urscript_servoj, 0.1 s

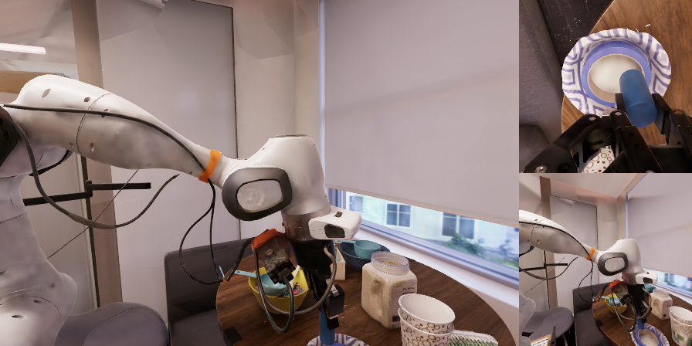R joints -7 -11 -15 -126 -3 127 -5, 506 -211 121, 20 -6 -98, 25 97 -1, 30. Camera 203 -564 437, 42 90 -10, 90 -43 -2
servoj([-0.1288, -0.1865, -0.2559, -2.1935, -0.0589, 2.2252, -0.0911])
rq_move(168)

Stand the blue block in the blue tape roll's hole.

servoj([-0.1336, -0.0784, -0.2747, -2.1610, -0.0176, 2.2993, -0.1027])
rq_move(255)
